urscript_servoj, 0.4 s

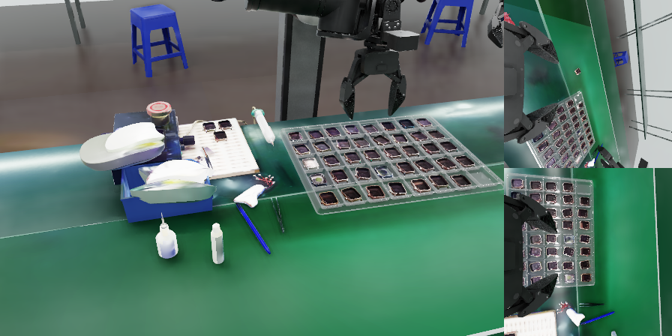R joints -76 -31 95 -112 -146 4 -80, 391 -24 163, 20 -1 -98, -3 -100 0, 92. L joints 33 9 61 -139 0 45 -76, 267 459 247, 76 -28 -59, -36 -93 -2, 92. Camera 1150 -482 650, -78 18 -60, 22 98 0
servoj([-1.3335, -0.5462, 1.6555, -1.9500, -2.5541, 0.0709, -1.4009]) # right
rq_move(1) # right
servoj([0.5676, 0.1518, 1.0627, -2.4312, 0.0024, 0.7784, -1.3291]) # left
rq_move(0) # left

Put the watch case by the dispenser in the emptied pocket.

servoj([-1.3364, -0.5568, 1.6491, -1.9643, -2.5571, 0.0753, -1.4050]) # right
rq_move(0) # right
